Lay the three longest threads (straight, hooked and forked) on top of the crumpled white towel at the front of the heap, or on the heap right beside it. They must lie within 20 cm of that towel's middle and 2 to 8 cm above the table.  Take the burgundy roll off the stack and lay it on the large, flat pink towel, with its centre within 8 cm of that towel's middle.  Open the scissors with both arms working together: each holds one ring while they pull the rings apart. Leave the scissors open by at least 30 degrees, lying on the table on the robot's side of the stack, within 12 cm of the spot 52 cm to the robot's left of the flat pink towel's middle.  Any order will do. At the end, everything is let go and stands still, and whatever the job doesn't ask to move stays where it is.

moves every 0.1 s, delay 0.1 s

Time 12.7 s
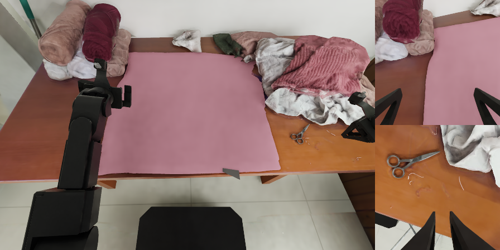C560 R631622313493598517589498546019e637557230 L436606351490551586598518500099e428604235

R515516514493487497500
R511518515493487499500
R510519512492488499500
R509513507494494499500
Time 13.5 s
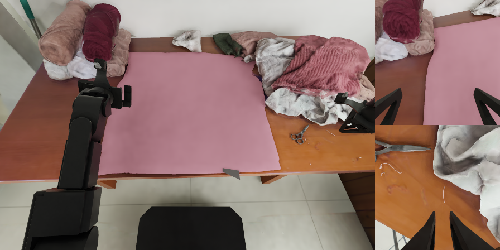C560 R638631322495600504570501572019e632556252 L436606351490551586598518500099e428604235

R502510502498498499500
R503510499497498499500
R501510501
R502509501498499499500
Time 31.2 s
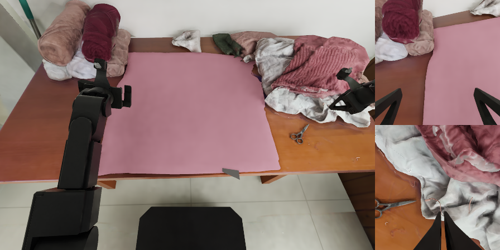C560 R632623342484595528585499553004e632553257 L436606351490551586598518500099e428604235

R505499510502504502496
R505499509502504502496
R503498510502504502496
R503499509501504502496
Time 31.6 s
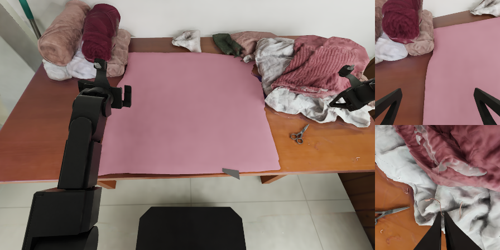C560 R634624345484594531588499548004e630553260 L436606351490551586598518500099e428604235

R502498508502503502496
R500498505502502502496
R500498502
R499498502
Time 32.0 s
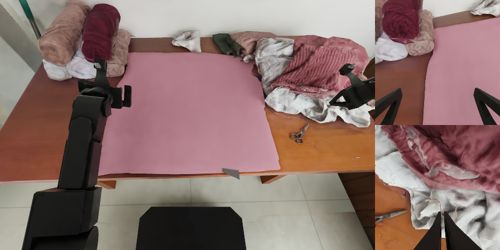C560 R635624347484593532589500546004e630553261 L436606351490551586598518500099e428604235

R499498502
R499498502
hold
hold
hold
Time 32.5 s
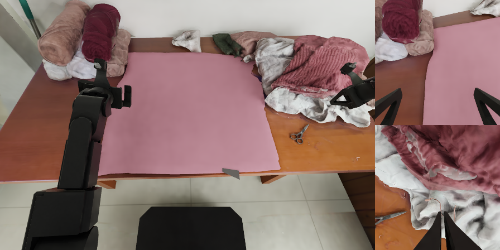C560 R635623347483593533589500546004e629553261 L436606351490551586598518500099e428604235

hold
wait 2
R500500500500500500520
R500500500500500500520
R500500500500500500515
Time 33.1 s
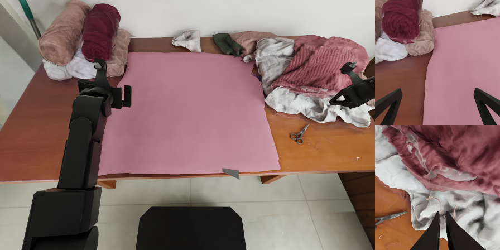C560 R635623347483593533589500545021e629553261 L436606351490551586598518500099e428604235

hold
hold
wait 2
R504497486498492498500
R509495472497484496500
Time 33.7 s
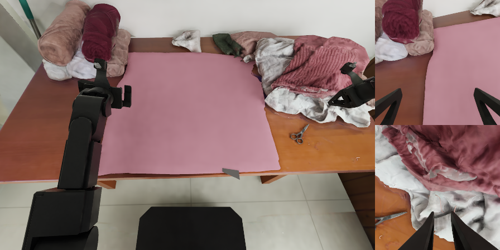C560 R634623347482593532588501548023e630553261 L436606351490551586598518500099e428604235

R519493465497482492500
R523493461496482491500
R515498463495481493500
R510501467496480493500
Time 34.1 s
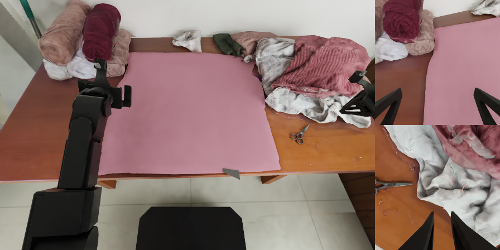C560 R639621333481595523571497571023e635547256 L436606351490551586598518500099e428604235

R510504470496480493500
R511505470495481493500
R510507472495481494500
R508507473496480494500
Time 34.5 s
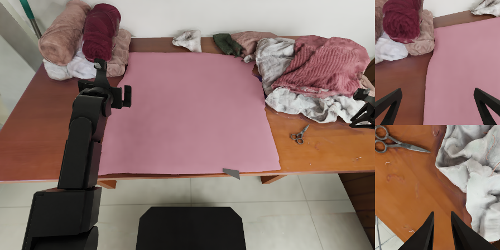C560 R643625321483598513548497587023e637543254 L436606351490551586598518500099e428604235

R508506475497480494500
R509506474496480493500
R508506473496480493500
R508507474496479493500
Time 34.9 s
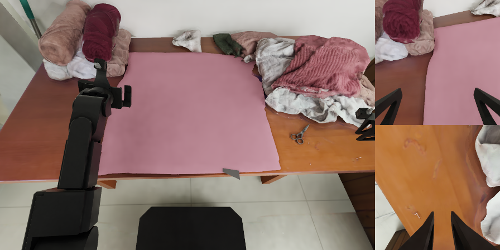C560 R647628312488599505523497597023e639539252 L436606351490551586598518500099e428604235

R508508472496480494500
R506507475496483495500
R504505479496487496500
R502507485497491497500
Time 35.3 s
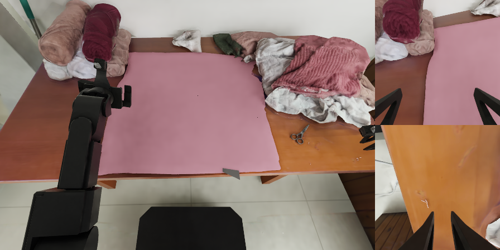C560 R650631304494600501501500600023e640535250 L436606351490551586598518500099e428604235

R502510488498493498500
R502511487497495499500
R502511487497496498500
R502509489498496498500
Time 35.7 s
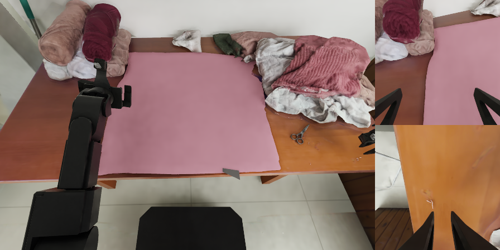C560 R650633303496600500495500600023e640535250 L436606351490551586598518500099e428604235

R503509488497496498500
R502509489497496499500
R502509490498497499500
R503507490498498498500
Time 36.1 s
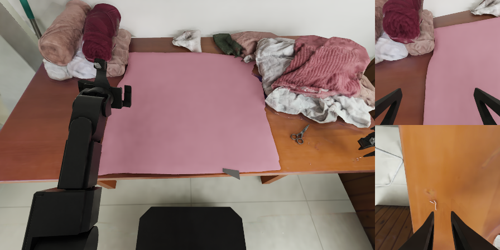C560 R651635301497600499491500600023e640536250 L436606351490551586598518500099e428604235

R502505490497499499500
R501503493
R502503494
R502503495
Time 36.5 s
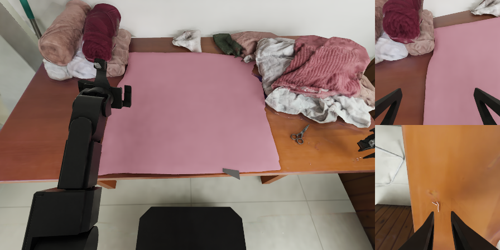C560 R651636300497600499490501600023e640536250 L436606351490551586598518500099e428604235

R502503495
R501501497
hold
hold
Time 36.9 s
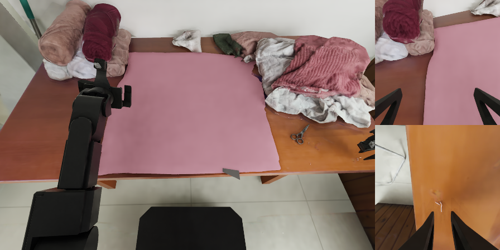C560 R652637299498600497490503599023e640536250 L436606351490551586598518500099e428604235

hold
R498504498500499500505
R497507496500499500505
R495509495
R494508495
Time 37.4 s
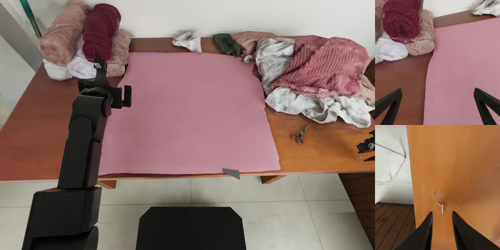C560 R652638298499600497489503599027e640537250 L436606351490551586598518500099e428604235

R494506499
R496504500
R497506500
R499508499
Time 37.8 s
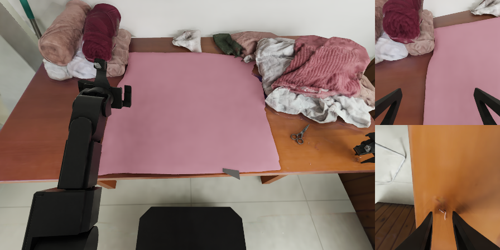C560 R651640298498600497488503599027e640538250 L436606351490551586598518500099e428604235

R499506498
R499504498
R498504498
R498504498
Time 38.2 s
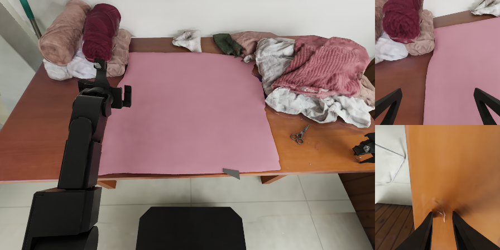C560 R651641298498600497489502599027e640538250 L436606351490551586598518500099e428604235

R498504498
R498504498
R498504498
R498504498
R498504498
R498504498
R498504498
R498504498
R498504498
R499503494500500500493
R499503489500500500493
R500503488499500500476
R498504488498500501480
R498503491498500501493
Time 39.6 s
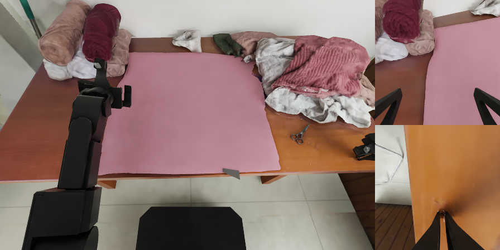C560 R651641298499600500488500599001e640538250 L436606351490551586598518500099e428604235

R498503491
R498504491
R498503491
R497485496499504501499
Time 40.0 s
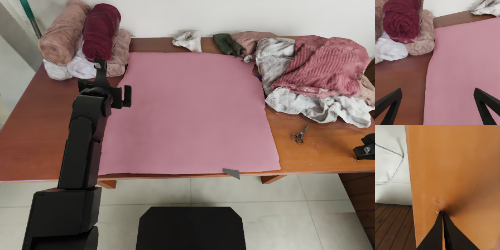C560 R651641298498600499488500599001e640537249 L436606351490551586598518500099e428604235

R497466502500508502499
R498463519504512504499
R501468532507516504499
R500475536508517504499
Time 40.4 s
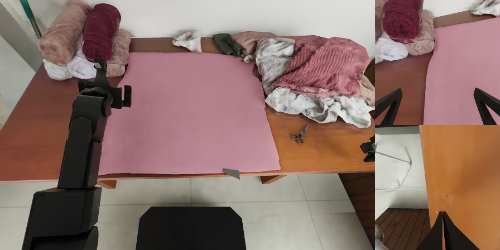C560 R649633295494600495502505600001e641534247 L436606351490551586598518500099e428604235

R500480534508518504499
R500481533507518505499
R501480532507518505499
R501480533507519505499
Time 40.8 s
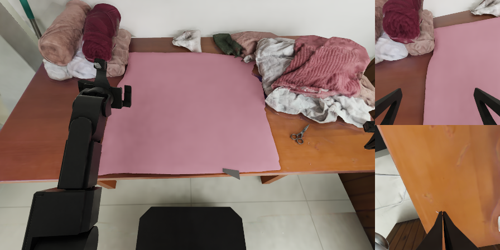C560 R648627304489599503526500596001e641535247 L436606351490551586598518500099e428604235

R501480532507518505499
R501482533507518505499
R500483534506519505499
R500487536506519505499
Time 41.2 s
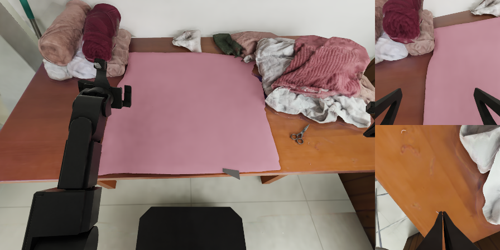C560 R647622315485598511553498585001e640539249 L436606351490551586598518500099e428604235

R499491539507518505499
R498495541507519505499
R498497543506519505499
R498498541506517506499
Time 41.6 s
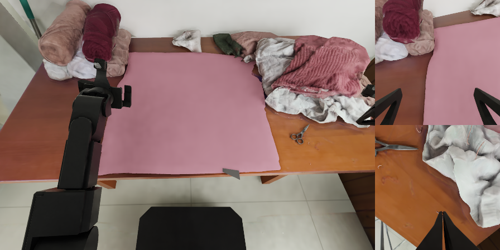C560 R646622326484597519569497572001e637543254 L436606351490551586598518500099e428604235

R498497538506515505499
R500496530505513504499
R501494520504508503499
R501493518503507503499
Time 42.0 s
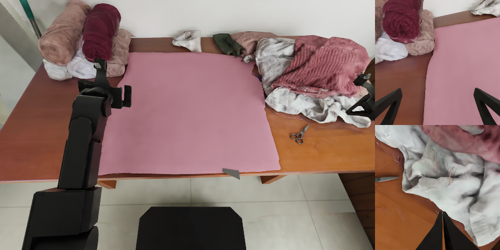C560 R645624337483595526581499559001e632547261 L436606351490551586598518500099e428604235

R502493520504508503499
R499493522505507503499
R498493518504506502499
R500493516503506502499
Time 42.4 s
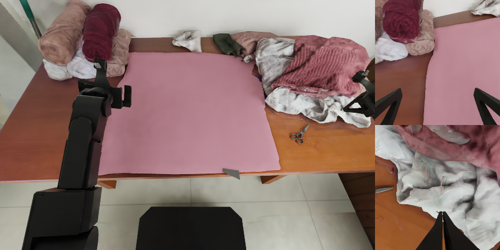C560 R645625341484595528585499552001e630548265 L436606351490551586598518500099e428604235

R500493516503505503499
R500493516503505502499
R500494515503505501499
R500494511503504501499
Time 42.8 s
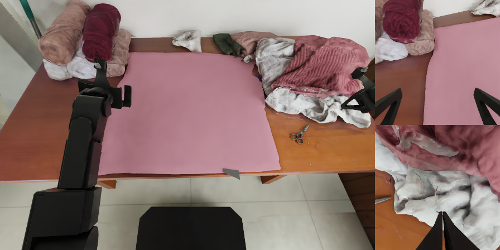C560 R645625344484594530588499548001e629548267 L436606351490551586598518500099e428604235

R500493509502502502499
R499492509503501502499
R501492508
R500493507
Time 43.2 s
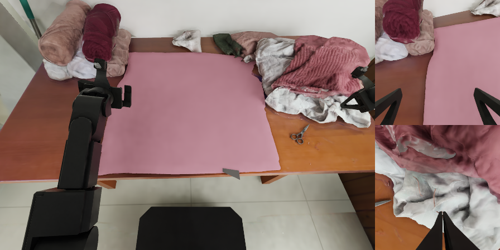C560 R645625345483594531588500547001e628548268 L436606351490551586598518500099e428604235

R500492508
R500494506
R500495505
R500497503
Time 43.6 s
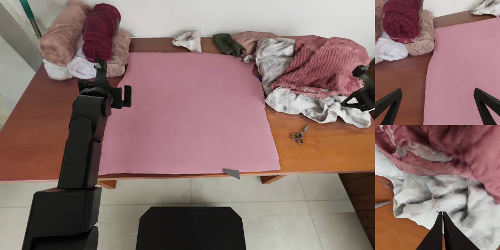C560 R645624346483593532589500546001e628548268 L436606351490551586598518500099e428604235

R500499502
hold
hold
R500502498
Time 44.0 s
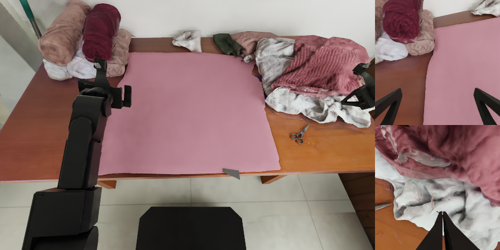C560 R645623347483593533589500546001e628547268 L436606351490551586598518500099e428604235

R501502498
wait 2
R501502498499500500519
R500501498499500500519
R500500499499500500514
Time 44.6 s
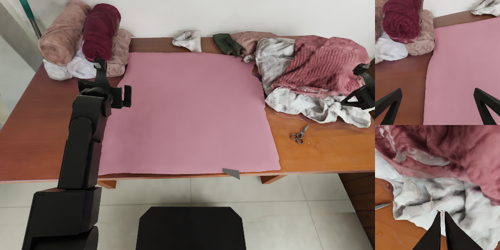C560 R645624346484593532589500546017e628547268 L436606351490551586598518500099e428604235

R499499501
hold
hold
hold
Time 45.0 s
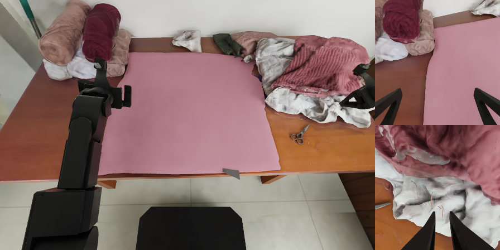C560 R645623346483593533589500546019e629550265 L436606351490551586598518500099e428604235

R489497491500507500500
R478495481500514500500
R472498477501505498500
R473488479503507499500
R470480484504511499500
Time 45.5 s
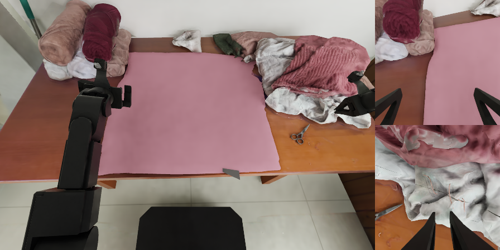C560 R638624339490594534597501525019e632558250 L436606351491551586598518500099e428604235

R473486486503506499500
R469492483502506500500
R472490482502514500500
R473491488503506501500
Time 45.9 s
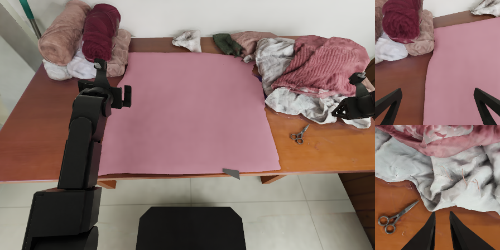C560 R630621332500593536600499504019e633562239 L436606351490551586598518500099e428604235

R474498487502506500500
R476501485502515500500
R467505481502514501500
R466512479500514502500
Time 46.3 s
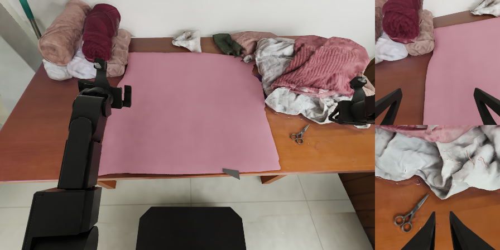C560 R624622327506593536599498487019e631567233 L436606351490551586598518500099e428604235

R470509483501516501500
R473507484502516500500
R472509484502514501500
R475509485501512501500
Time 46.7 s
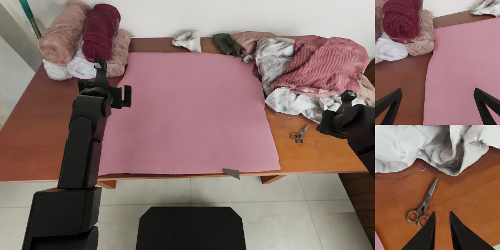C560 R615627320516593534592498461019e624577229 L436606351490551586598518500099e428604235

R480508488501509501500
R484510492500504501500
R490512493
R494511494500501500500
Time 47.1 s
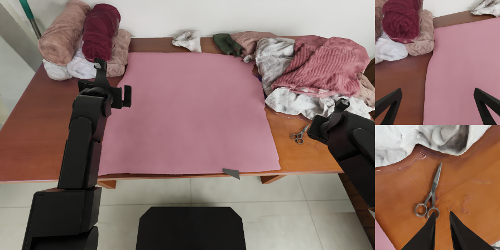C560 R609631316518593533587501450019e618583228 L436606351490551586598518500099e428604235

R497511494
R497512493498501499500
R500511494498502499500
R498511495
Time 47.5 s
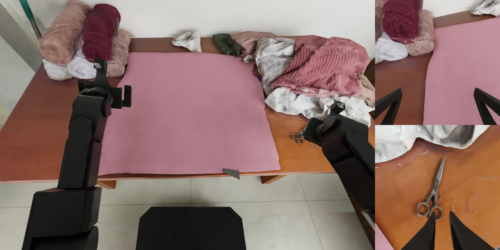C560 R608633316519592533586500448019e616585228 L436606351490551586598518500099e428604235

R497511495499501500500
R499509494
R500507494
R501505495
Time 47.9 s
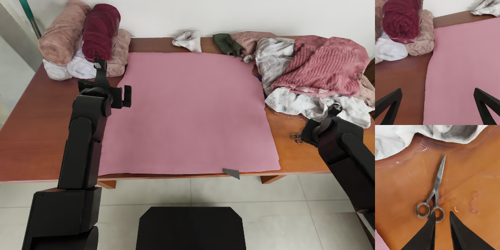C560 R607635315519592533585501448019e615586227 L436606351490551586598518500099e428604235

R500504496
R500503496
R500503496
R500503496
R500502497
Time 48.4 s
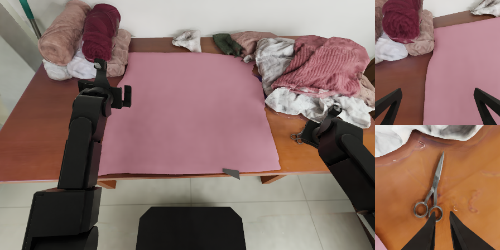C560 R607636315519593532585500447019e615586227 L436606351490551586598518500099e428604235

hold
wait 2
R500503500
R501505500
R500506499
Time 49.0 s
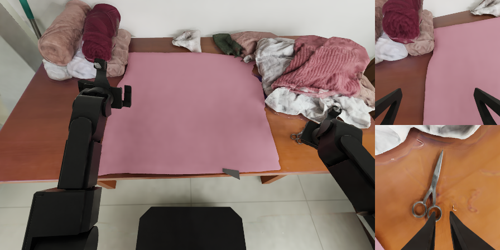C560 R608637315520592532585500447019e615586227 L436606351490551586598518500099e428604235

R499506499
R498505500
R499505499
R499505500
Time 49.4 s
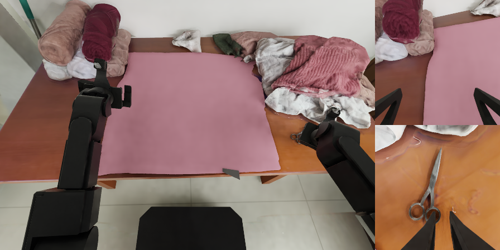C560 R608638314521592532585499447019e614587227 L436606351490551586598518500099e428604235

R499505499
R498505500
R498505500
R499504500
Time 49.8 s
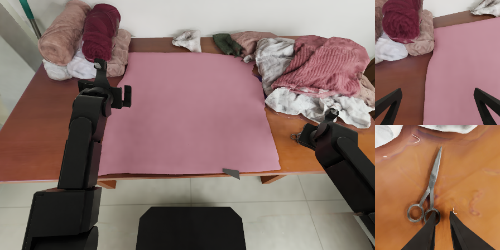C560 R608640314521592532585499447019e614587226 L436606351490551586598518500099e428604235

R499502500
R499502499
R499502499
R499502499
R499502499
hold
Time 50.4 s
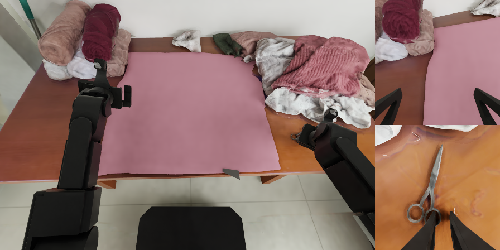C560 R608640314521592532585499447019e613587226 L436606351490551586598518500099e428604235

hold
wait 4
R500502500500501501487
R500503500500501501487
R501503499499501500488
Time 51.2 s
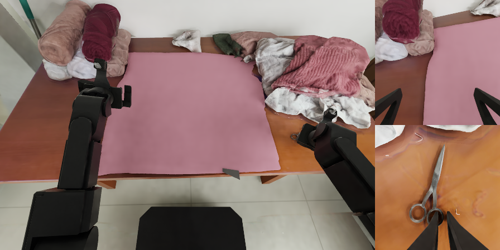C560 R607640315520592533585500448006e613587226 L436606351490551586598518500099e428604235

R501500499500501500494
R501499499500501500494
R501500499500501500494
hold
R495487486500499500494
R490474473
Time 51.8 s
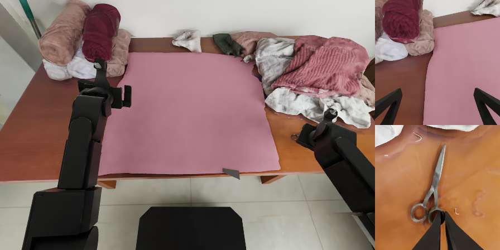C560 R606640313519593531585500447006e614586225 L436606351490551586598518500099e428604235

R489461476501493499494
R496449492504488498494
R502450505506485498494
R501460504505484499494
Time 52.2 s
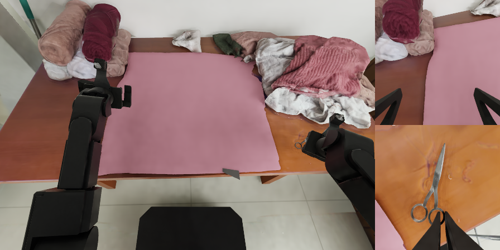C560 R602628305514594532591500459006e620581218 L436606351490551586598518500099e428604235

R501471500503485499494
R501473501503485499494e524470497
R503478504503491499494e517478501
R505484503502496497494
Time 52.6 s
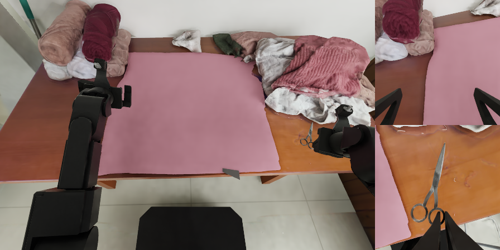C560 R604620304509593535597499475006e627573217 L436606351490551586598518500099e428604235

R498492503
R496493503
R496493503
R496493503
